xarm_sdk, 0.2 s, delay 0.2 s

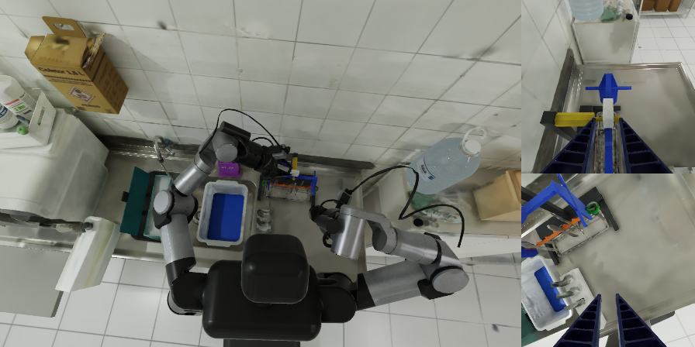R 246 -198 423, 36 1 -93, -51 -84 -20, 18. L 418 -96 439, -8 -84 -53, -100 9 0, 29. Camera 53 12 1326, 37 0 -93, 2 -100 1
right.set_servo_cartesian([245.7, -198.4, 422.5, -167.7, -17.4, -35.1])
right.set_gripper_position(151)
left.set_servo_cartesian([417.6, -95.9, 438.5, -180.0, -57.8, -95.3])
left.set_gripper_position(236)

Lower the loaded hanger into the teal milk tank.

right.set_servo_cartesian([245.8, -198.3, 422.4, -167.7, -17.4, -35.1])
left.set_servo_cartesian([416.3, -103.9, 432.6, -180.4, -57.7, -94.8])
left.set_gripper_position(243)
